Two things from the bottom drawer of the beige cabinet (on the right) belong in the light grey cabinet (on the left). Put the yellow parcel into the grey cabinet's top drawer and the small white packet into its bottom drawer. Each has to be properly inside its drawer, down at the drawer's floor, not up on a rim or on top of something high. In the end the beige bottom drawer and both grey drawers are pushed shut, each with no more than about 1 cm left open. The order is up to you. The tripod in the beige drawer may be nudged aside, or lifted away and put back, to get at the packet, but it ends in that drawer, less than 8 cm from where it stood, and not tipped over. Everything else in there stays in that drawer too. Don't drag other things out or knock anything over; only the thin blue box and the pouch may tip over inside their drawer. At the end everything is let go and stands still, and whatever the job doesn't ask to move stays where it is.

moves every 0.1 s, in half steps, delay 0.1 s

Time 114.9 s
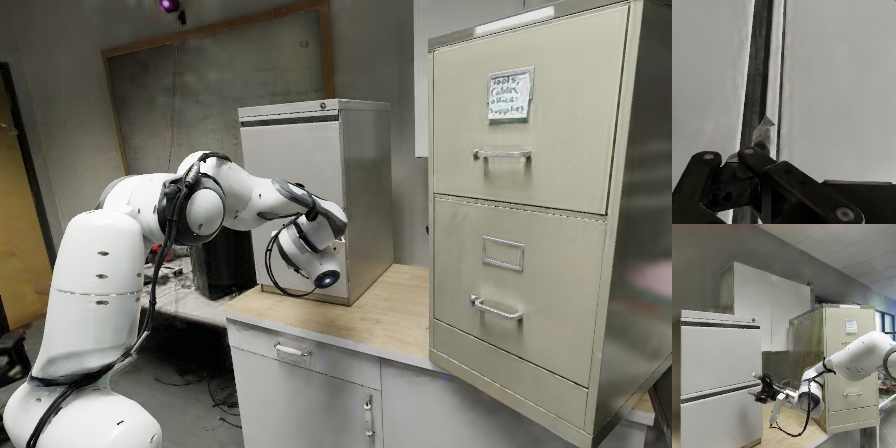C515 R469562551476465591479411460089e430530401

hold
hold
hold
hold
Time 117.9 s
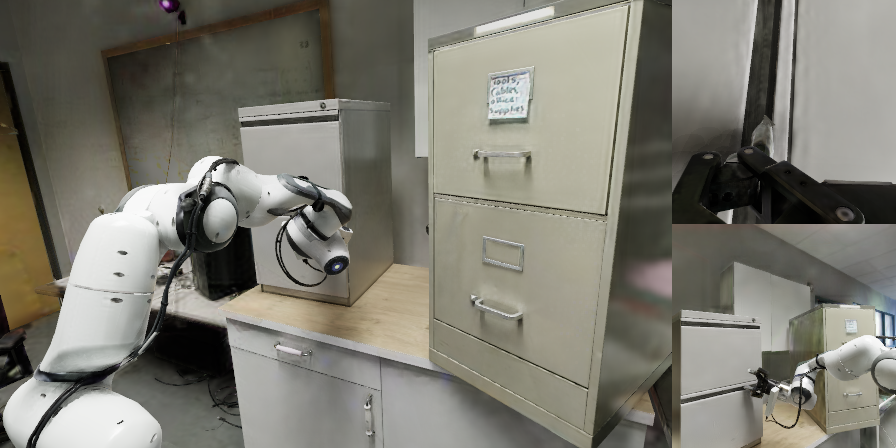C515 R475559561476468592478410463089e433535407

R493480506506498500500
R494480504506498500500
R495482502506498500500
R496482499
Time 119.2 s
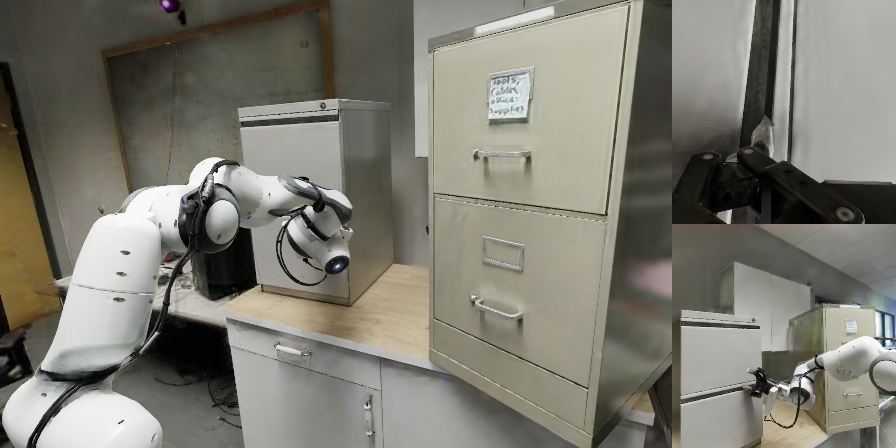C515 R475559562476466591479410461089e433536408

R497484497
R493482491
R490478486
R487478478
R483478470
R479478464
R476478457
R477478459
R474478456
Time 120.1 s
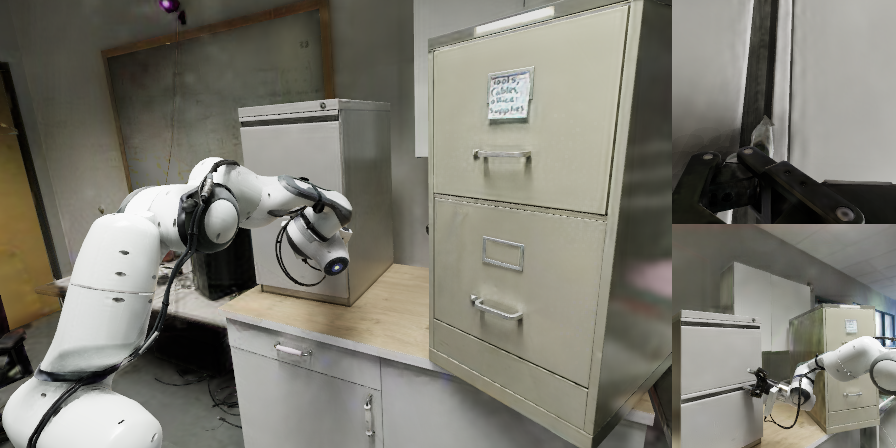C515 R475559561476466591480410461089e433536408

R474478456
R474478456
R473478453
R473478453
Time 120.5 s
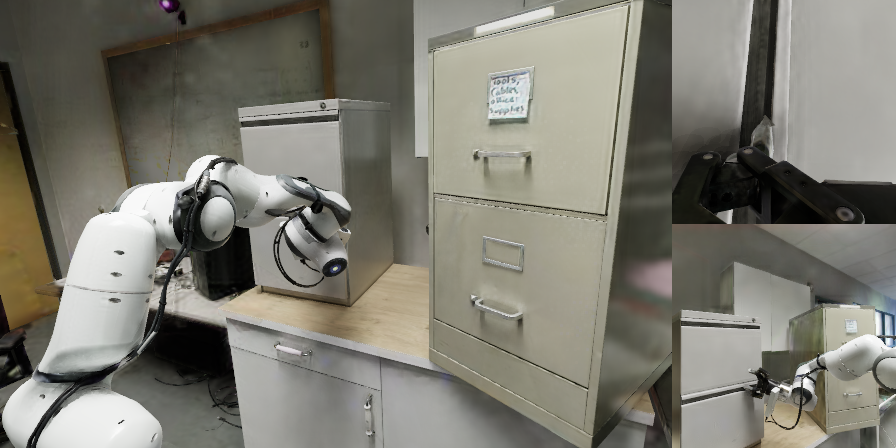C515 R474559559476466591480410461089e432534406

R473478453
R475478459
R477478464
R480478467
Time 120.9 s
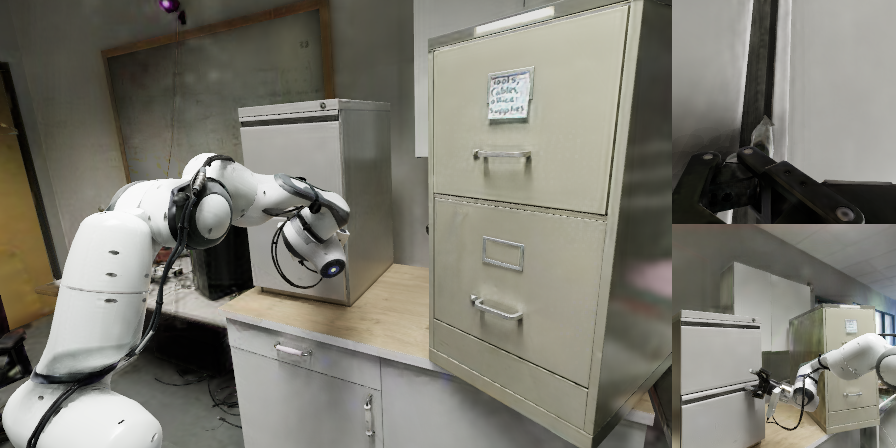C515 R473559557476466591480410461089e431533404

R481478470
R483478472
R484478475
R486478480
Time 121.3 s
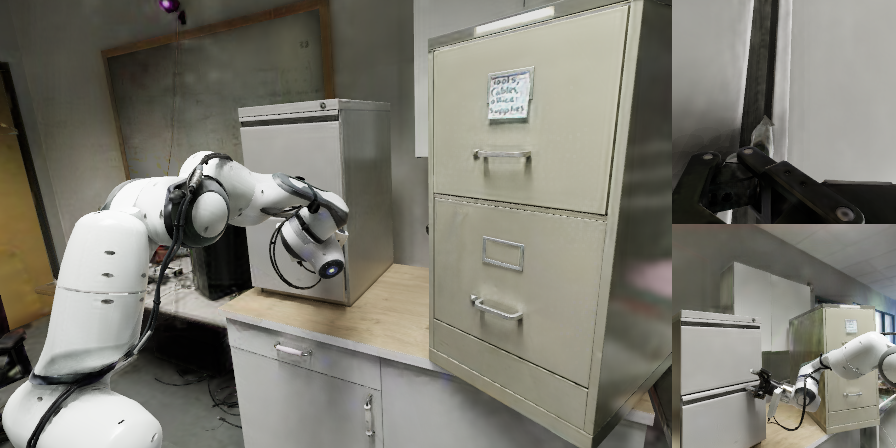C515 R472559555476466591480410461089e430532403

R489478483
R490478488
R492478488
R492478488
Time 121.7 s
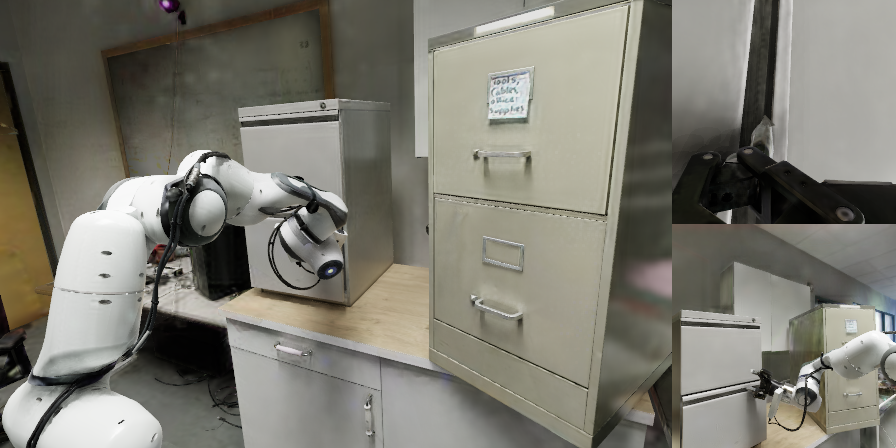C515 R471559554476466591479410462089e430531402

R492478488
R492478488
R491478490
R491478490
R491478490
R491478490
R491478490
R485480477
R479480464
R468482443
R459482427
R451484409
R445484396
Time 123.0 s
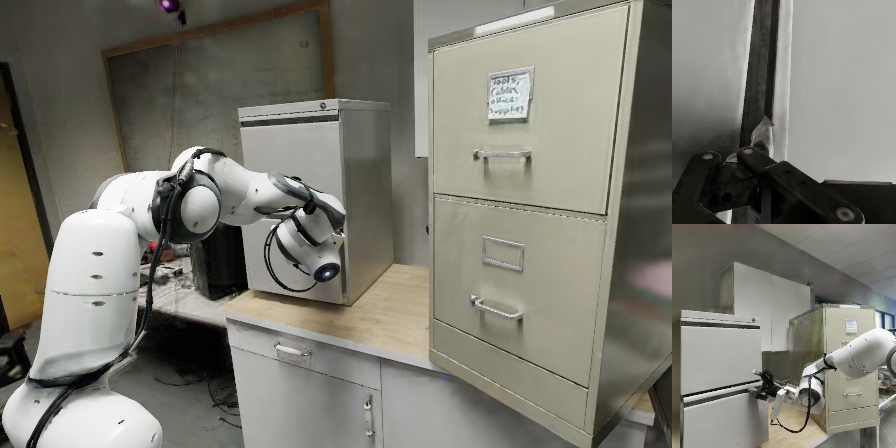C515 R469559550476466591479410461089e428529398

R449484408
R446486403
R445486401
R450488411
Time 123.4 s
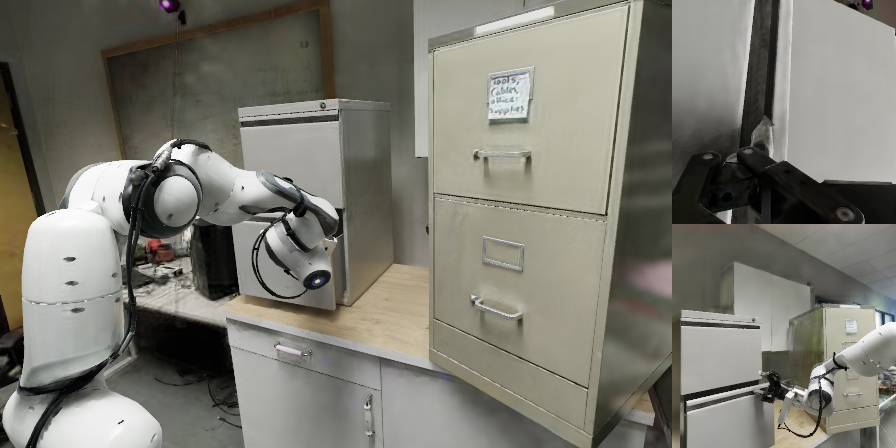C515 R463559539476466591479410461089e424524390

R448488406
R445488401
R448488410
R446488405
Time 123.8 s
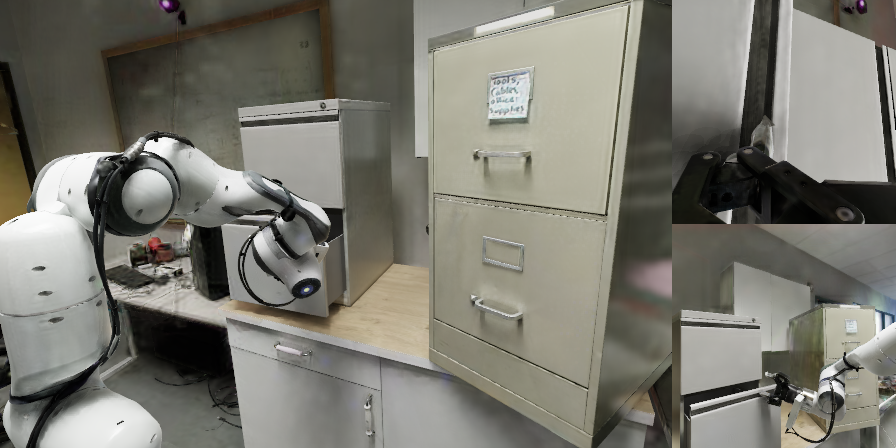C515 R458559528477466591479410461089e419520380

R443490400
R448490410
R446490405
R445490403
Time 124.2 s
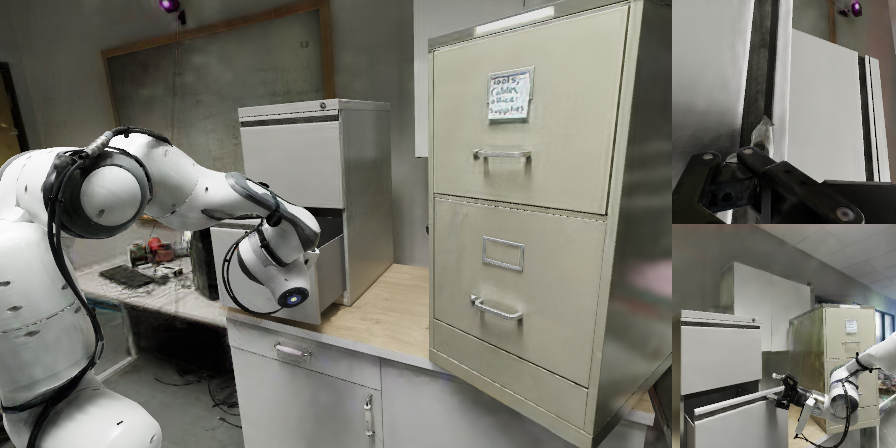C515 R452558517477465591479411461089e414518371

R449490415
R452490418
R455490426
R462490441
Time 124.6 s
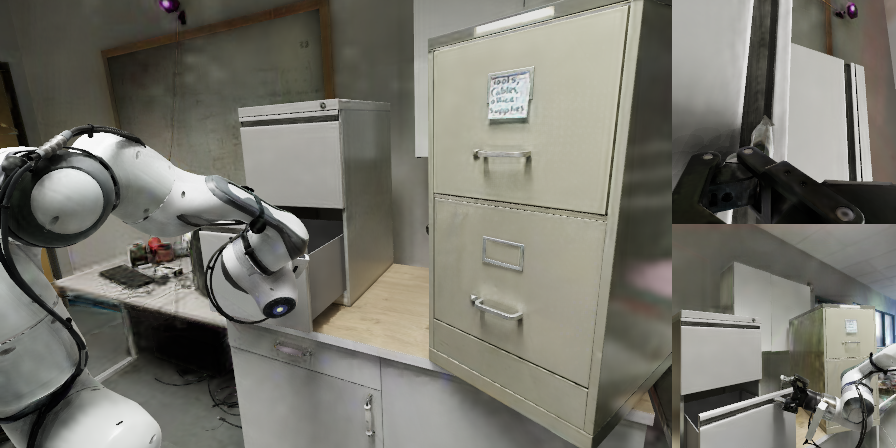C515 R447558507478465591479410460089e409517361

R466490449
R468490454
R473490462500496496500
R474492467500496496500
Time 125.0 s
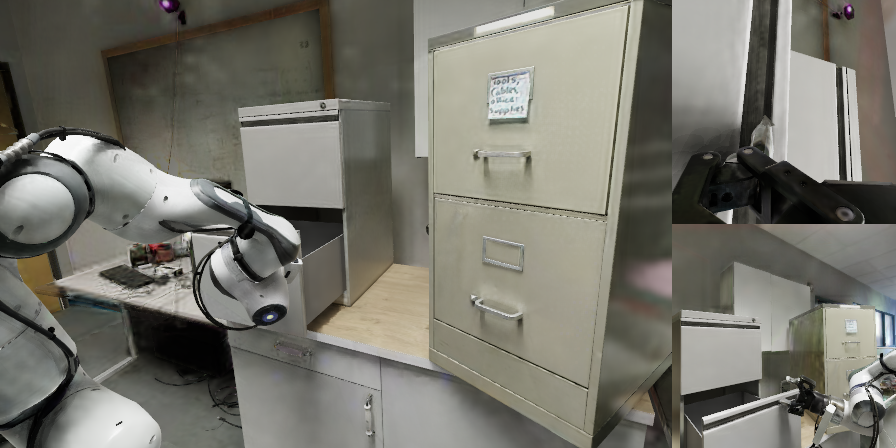C515 R444558500478465591479411460089e406517355

R475492469500496496500
R478492473500496496500
R478492473500496496500
R477492475498496495500
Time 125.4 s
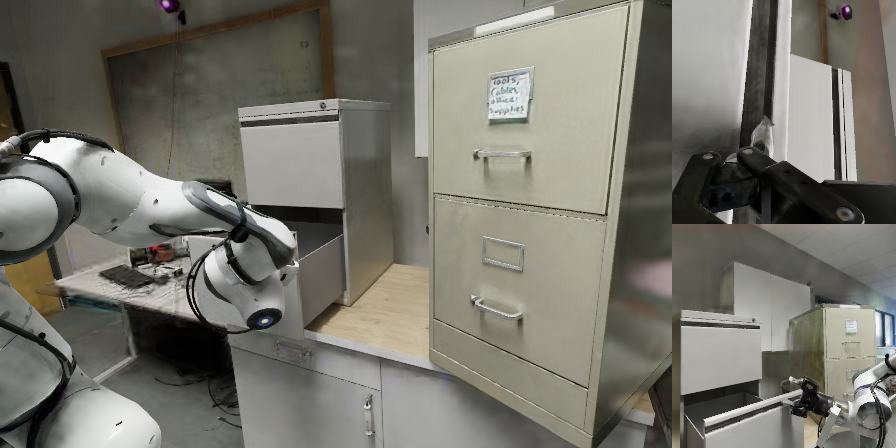C515 R442558497478464591480411460089e404518351

R478492473498496495500
R481492478498494495500
R483492483498494495500
R485492488498494495500
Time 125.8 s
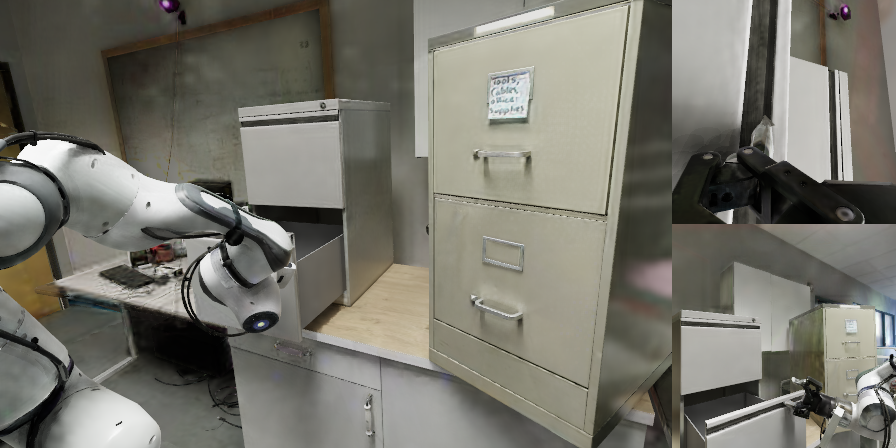C515 R441558495479464591480411460089e402518349

R500500500500500500500
hold
hold
hold
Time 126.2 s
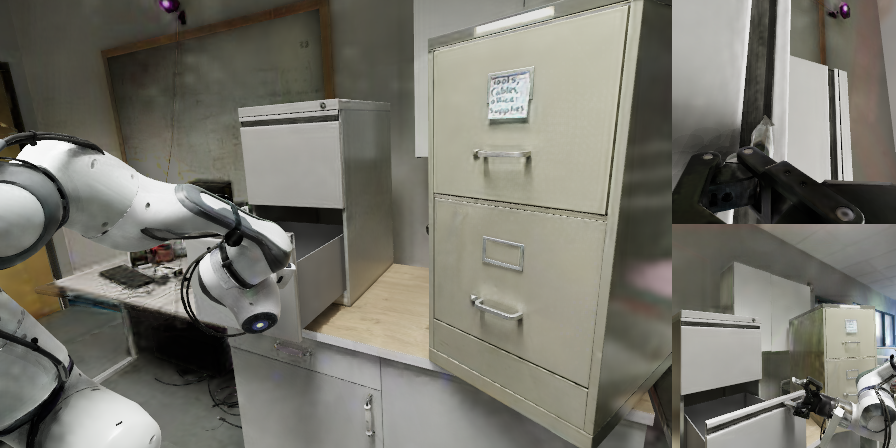C515 R441558495479464591480411460089e402518349

hold
R499508502
R501514503499498497500
R500518504498496495500
R500524504498496495500
R502530507496494494500
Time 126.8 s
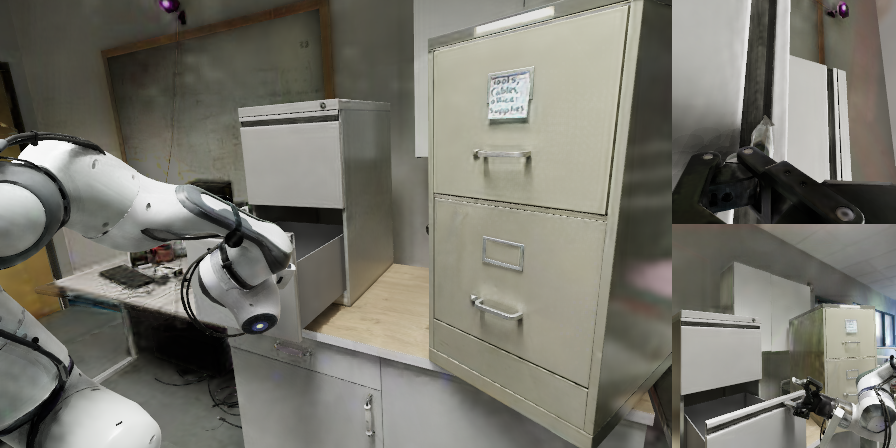C515 R441558495479463590480411459089e402518349

R502534507494494493500
R501534509492494493500
R501534509492494493500
R501534509491494495500
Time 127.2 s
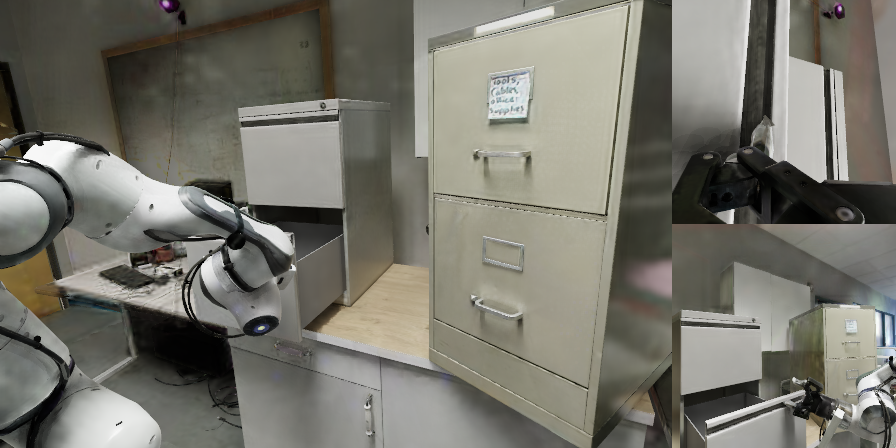C515 R441558495479462590480412457089e403518350

R503534510491494495500
R503534510491494495500
R503534510489494494500
R503534510491496495500
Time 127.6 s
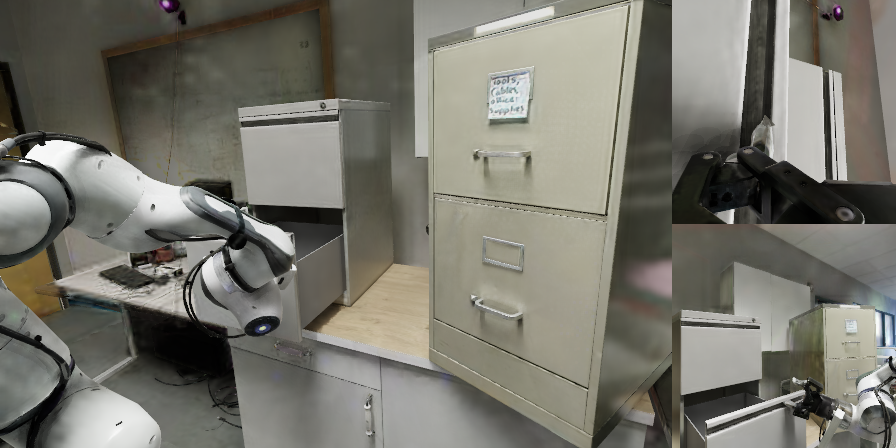C515 R441558494477461589479412457089e403518350

R503534510491498497500
R505534510492500499500
R505534510491500501500
R507532509491500501500
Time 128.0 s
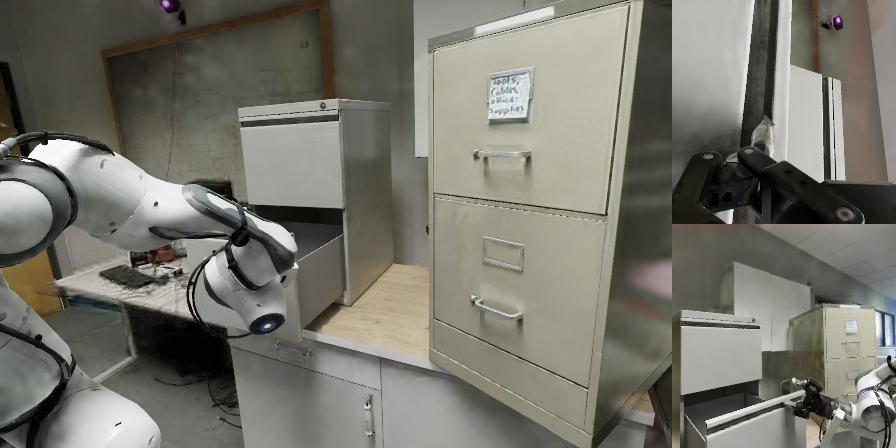C515 R441559495474462589478413457089e404518351

R508532507490502503500
R510530508492502504500
R511526506492504504500
R511520504495504502500
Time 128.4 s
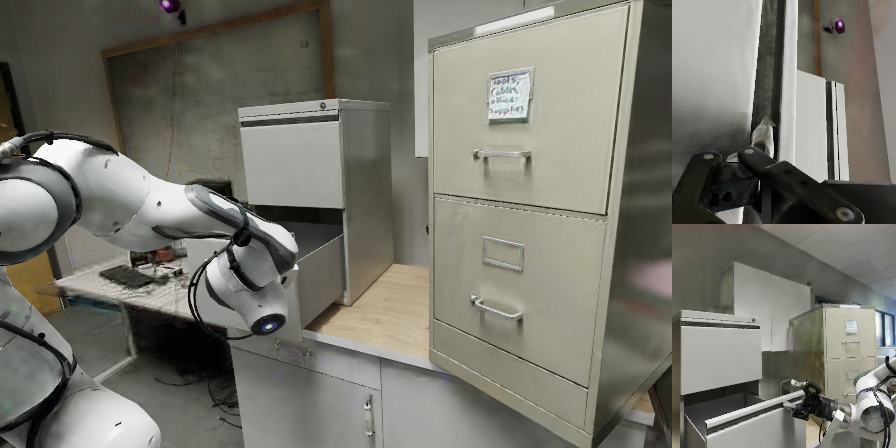C515 R440560495473463589478412458089e404518352

R509520503495504502500
R509520503495504502500
R509520503495504502500
R509520503495504502500
R509520503495504502500
R509520503495504502500
R509520503495504502500
R509520503495504502500
R509520503495504502500
R503518497495504502500
R499518491495504502500
R491520478495504502500
R483524466495504502500
R475518448495504502500
R467510434495504502500
R467462434495504502500
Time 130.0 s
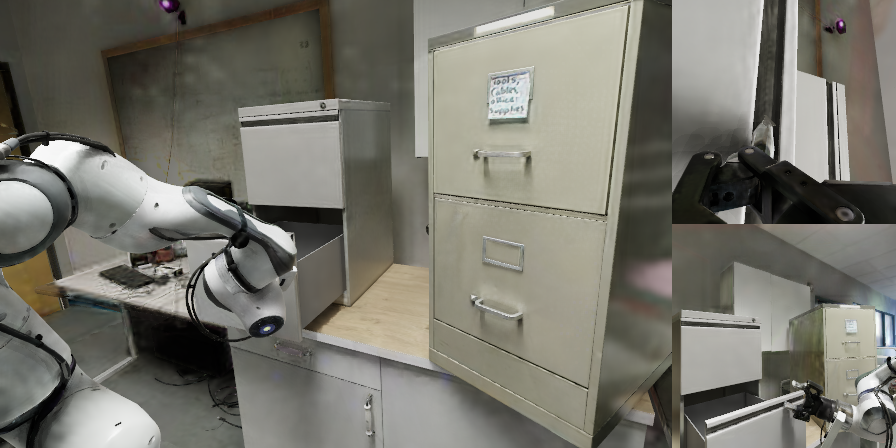C515 R439561493474464590478412458088e403518350

R469408441
R473354452
R474328460
R480320469
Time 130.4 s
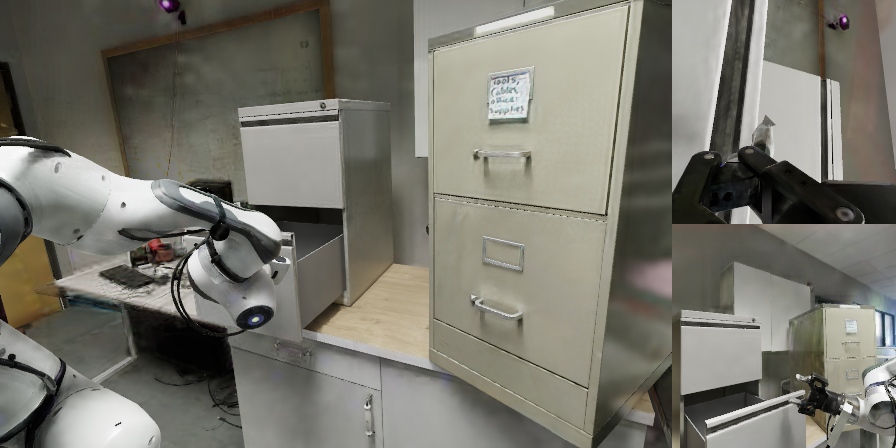C515 R438552489476466591479411461088e397521340

R482322479
R489330494
R497336509
R511352540
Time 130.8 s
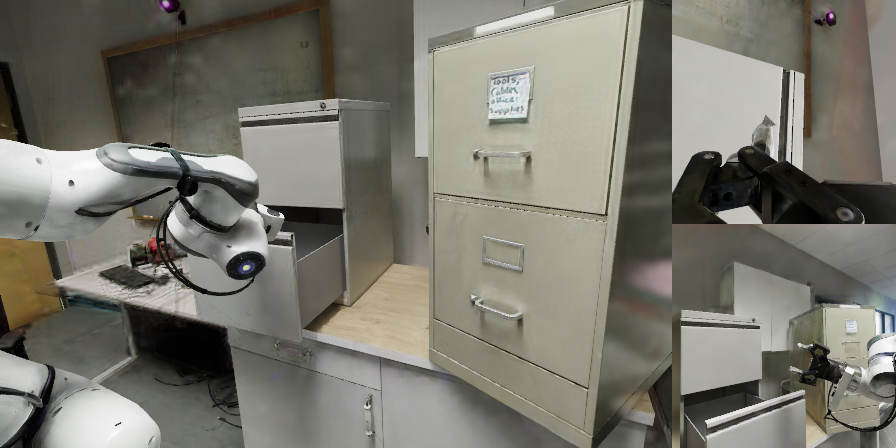C515 R437525488476465590478411460088e391525332

R525364565
R535400583
R541430596
R544452600
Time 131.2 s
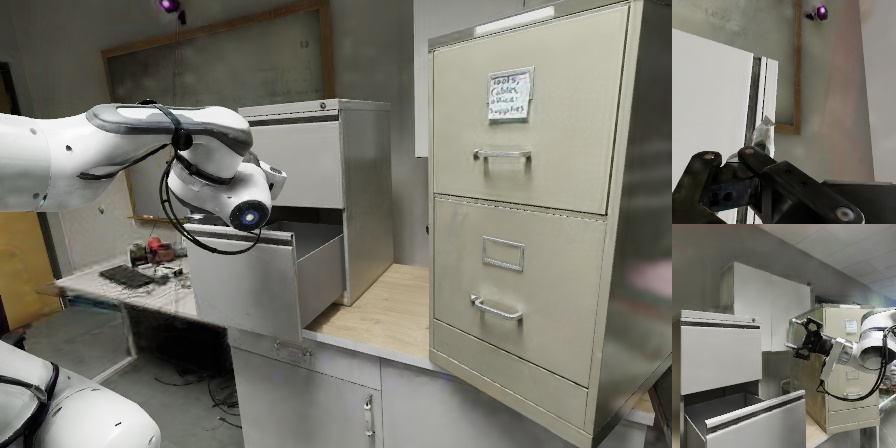C515 R440506494476464590478411459088e393523337

R535466579
R533470576
R534470575
R536468580
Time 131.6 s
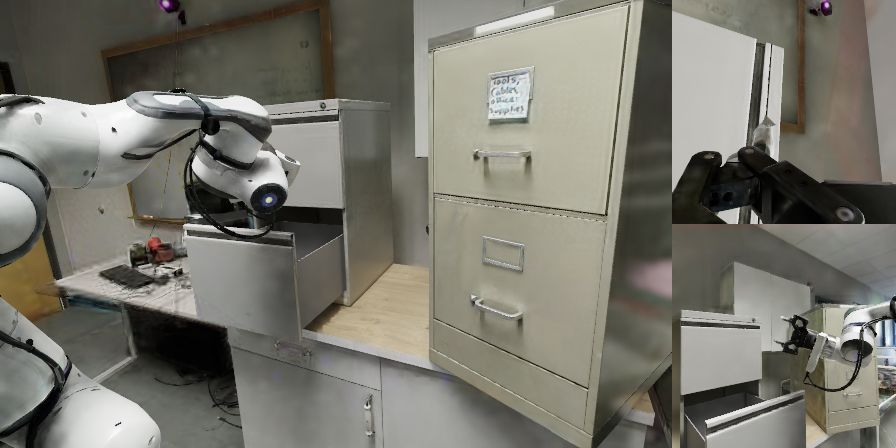C515 R447503507475465590478411460088e400518349

R529470566
R532472569
R532470574
R536468580
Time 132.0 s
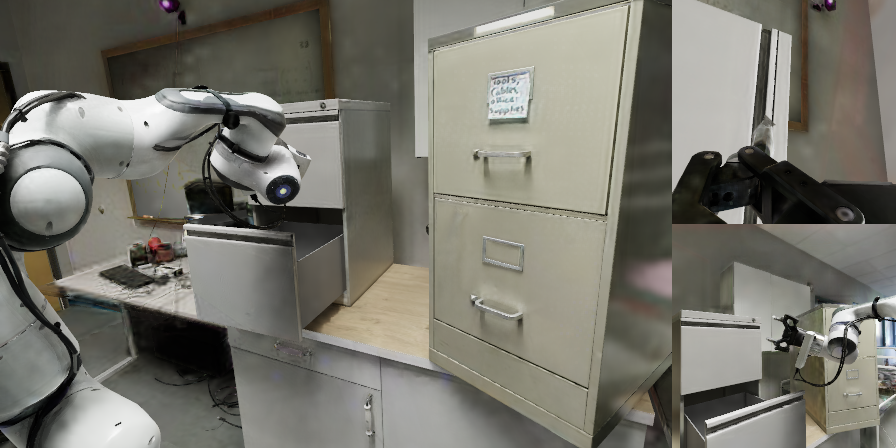C515 R452501518475465591478411460088e406517359

R531470567
R532468569
R535466573
R536464580
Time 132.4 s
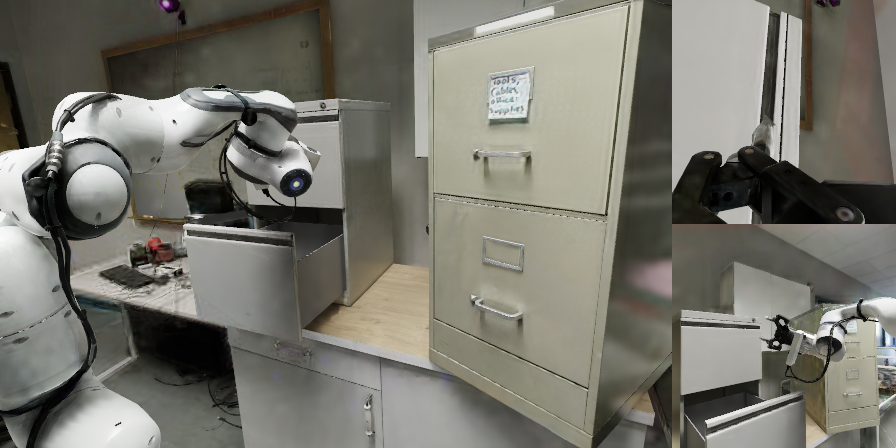C515 R457500529475466591478411460088e412518370

R529466566
R530462569
R529458564
R528456562
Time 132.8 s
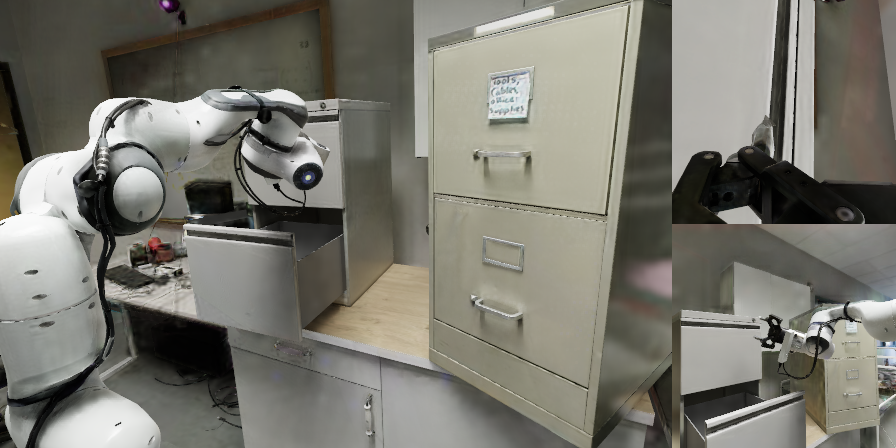C515 R463498539475466591478411461088e418520380

R522456555
R514460542
R511444538
R512426536
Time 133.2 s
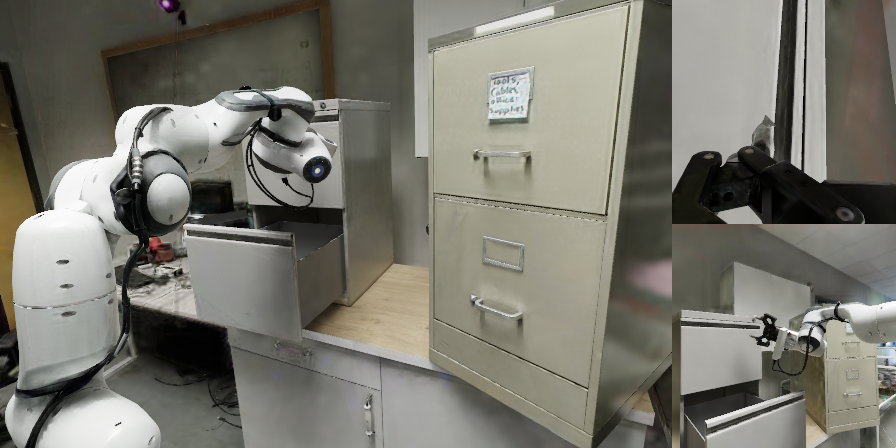C515 R467496547475466591478411461088e422523389

R505430526
R498444516
R493460508
R489472502
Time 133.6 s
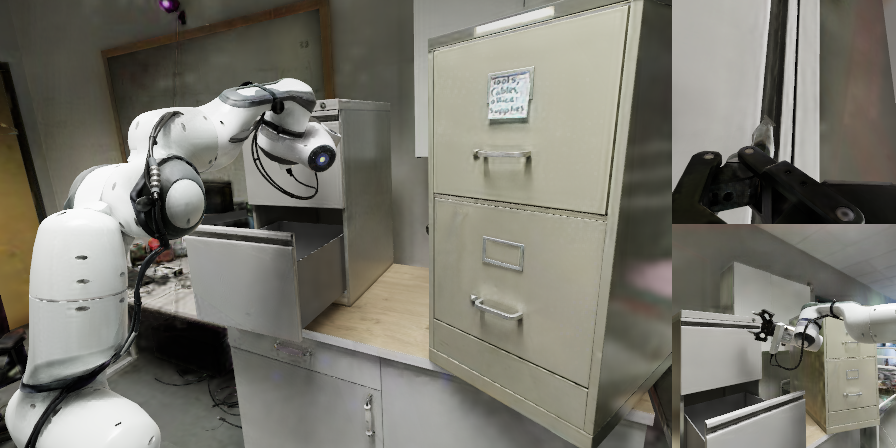C515 R470490551475466591478411461088e425525394

R487478500
R491486497
R495494496
R498500495
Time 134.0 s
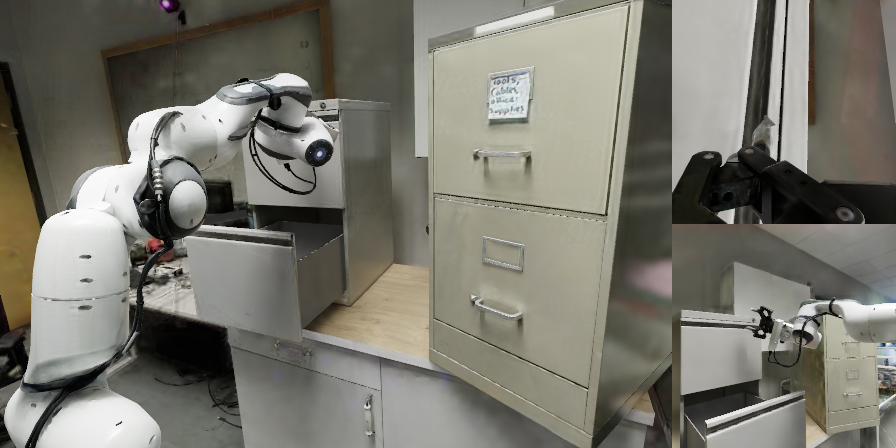C515 R468486552476465591478411460088e425526395

R500504496
R500504496
R500504496
R500504496
R500504496
R500504496
R500504496
R500502496
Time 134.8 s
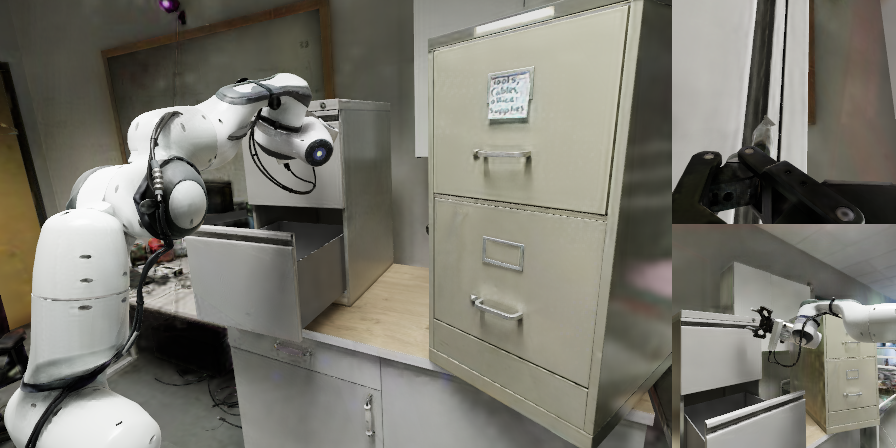C515 R468487552476466591479411460088e425526395

R498500495
R498498493
R508494507
R518490521
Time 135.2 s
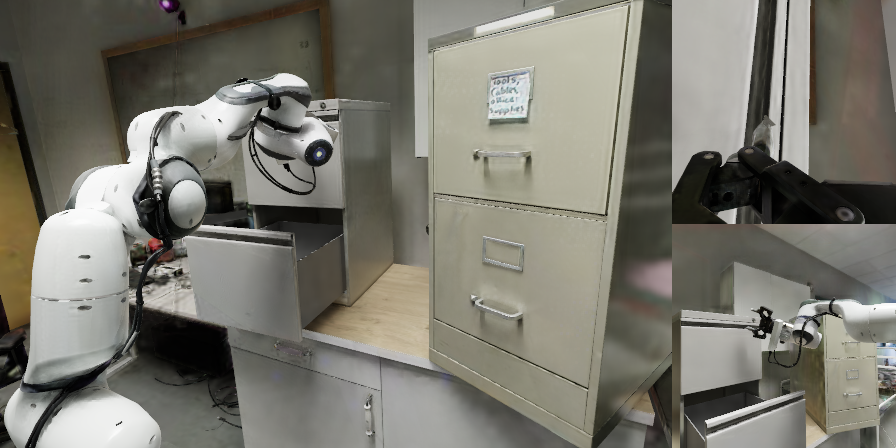C515 R468487552476466591479411461088e425526395

R524490532
R530488541
R526490540
R525494541
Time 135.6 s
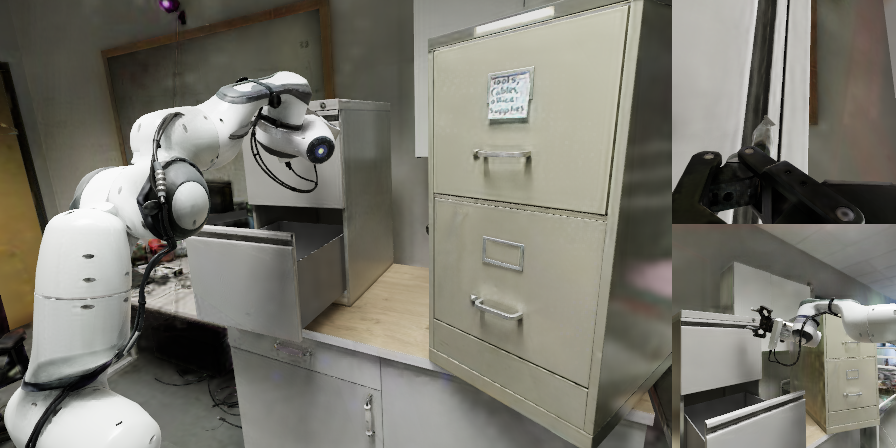C515 R470486553476467591478410461088e426527396

R523494541
R519494535
R519492535
R516490536
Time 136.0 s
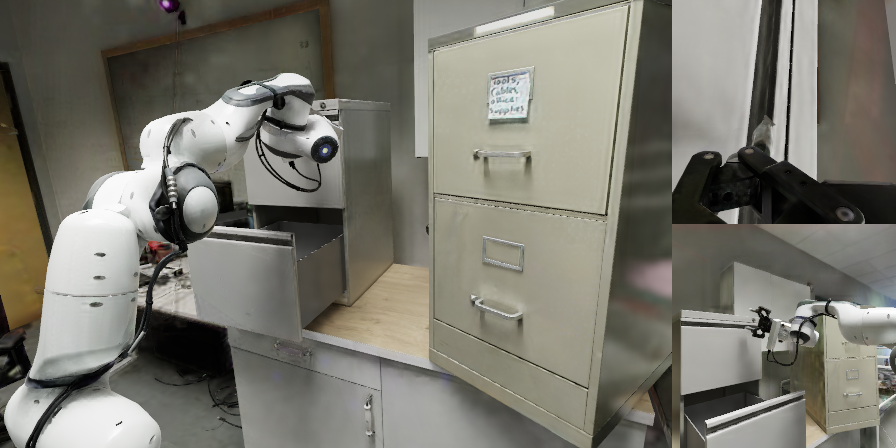C515 R472486556475467591478410461088e427529400

R515490533
R515490535
R514490537
R511490534
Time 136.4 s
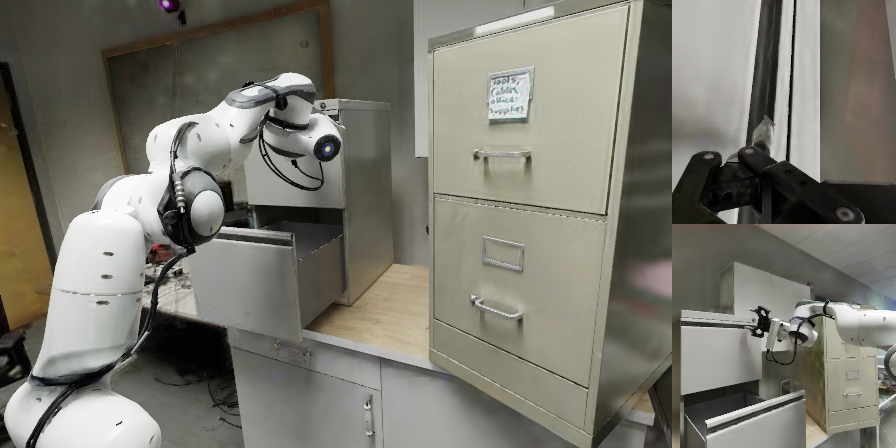C515 R473485558475467591478410461088e429531402

R510492531
R507494526
R507496522
R506498519
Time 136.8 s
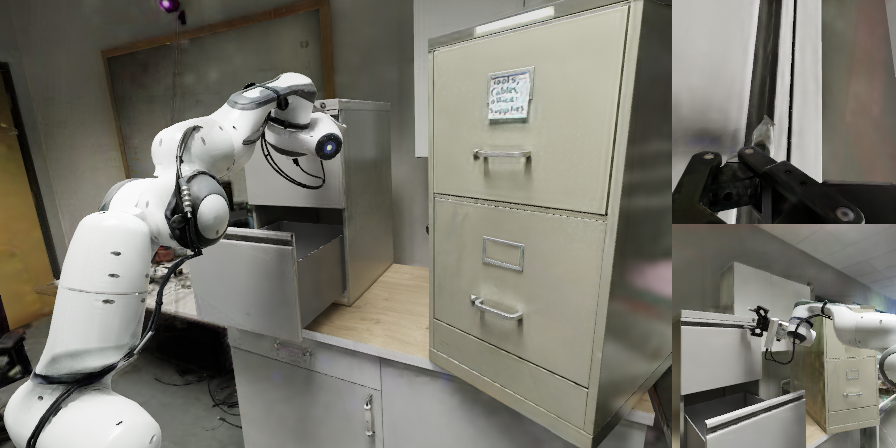C515 R474485559475466591478410461088e430533405

R504498518
R503496516
R500492511
R502492505
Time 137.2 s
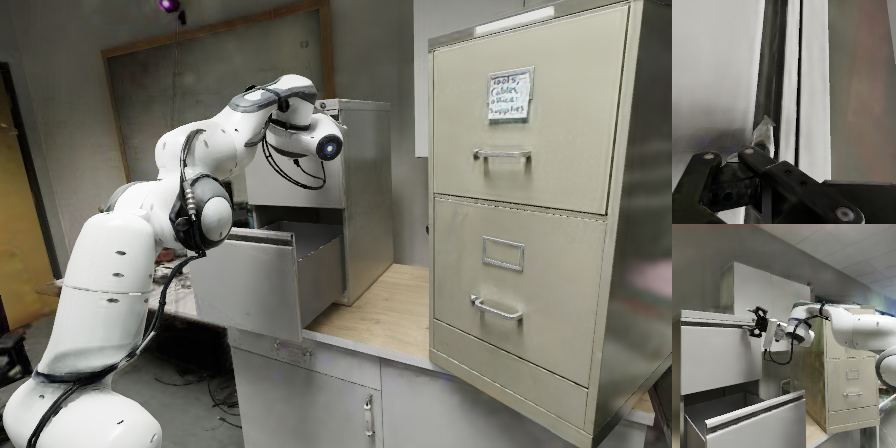C515 R474485561476466591479410461088e430534406

R502494501
R501494498
R501496496
R500498496
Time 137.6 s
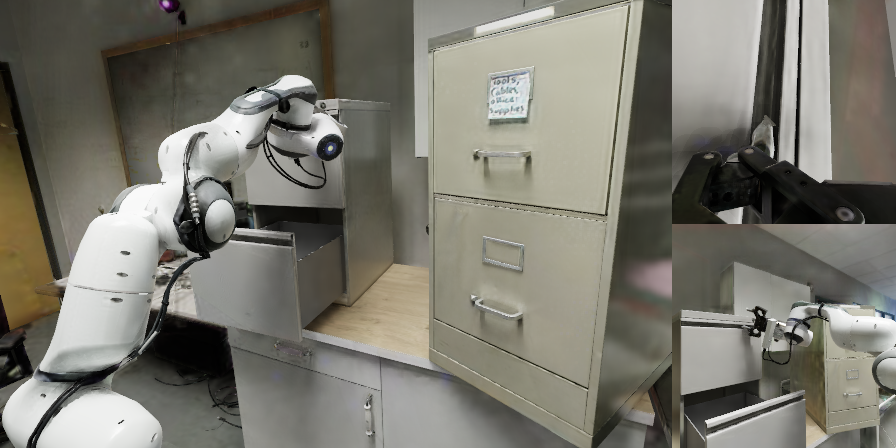C515 R475484562476466591478411460088e431535408

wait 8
R499494497
R499486497
R499478497
R499470497
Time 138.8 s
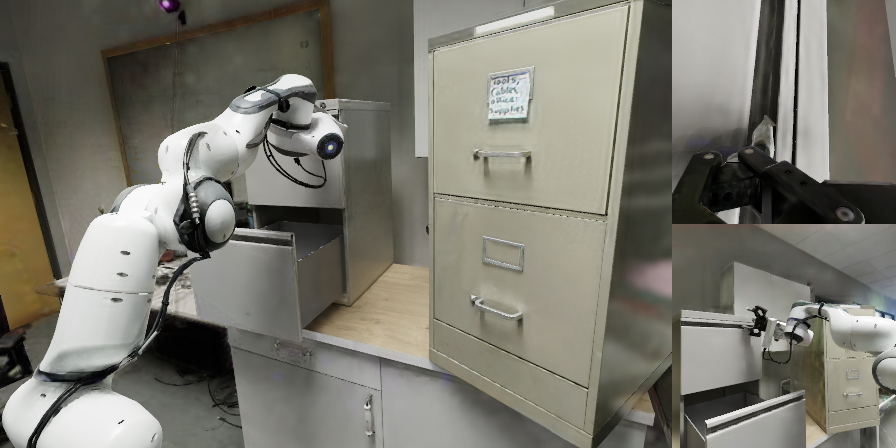C515 R475484562476466591478411461088e431535408

R499474497
R500476500
R501476498
R499476497
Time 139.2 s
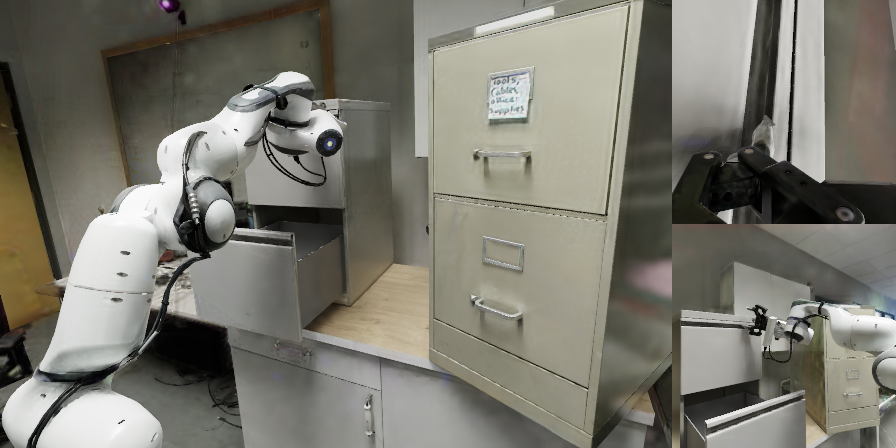C515 R475483562476467591479410462088e431535408

R499476497
R499476497
R499476497
R499476497507500498500
R499476497507500498500
